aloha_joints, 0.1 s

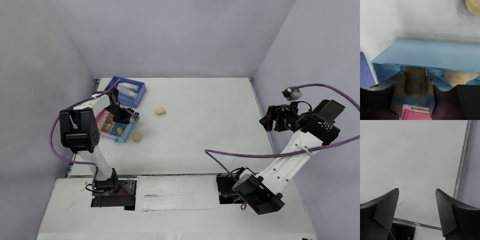R joints -49 59 78 -73 -45 -45, 209 -391 300, 80 16 -57, 19 -98 1, 61. L joints 3 109 76 -55 19 111, 368 296 47, 5 -33 -94, -94 30 -16, 29. Camera -125 2 855, 52 -3 -86, -3 -100 2
[0.044, 1.902, 1.325, -0.956, 0.333, 1.934, 0.34, -0.860, 1.036, 1.356, -1.282, -0.789, -0.787, 0.70]

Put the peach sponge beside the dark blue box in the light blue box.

[0.054, 1.901, 1.318, -0.948, 0.341, 1.952, 0.00, -0.860, 1.036, 1.356, -1.282, -0.789, -0.787, 0.71]
